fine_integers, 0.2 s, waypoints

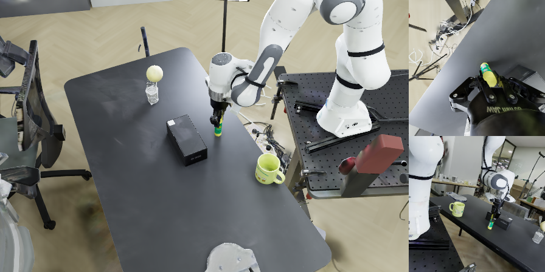R 490 -23 81, 0 -1 -100, 47 88 -1, 32. Camera 621 921 1206, -5 -61 -79, -100 7 0
49041,-2323,8110,-7616,-30469,100,3172

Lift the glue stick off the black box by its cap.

49952,-2272,7922,-7695,-30474,86,3
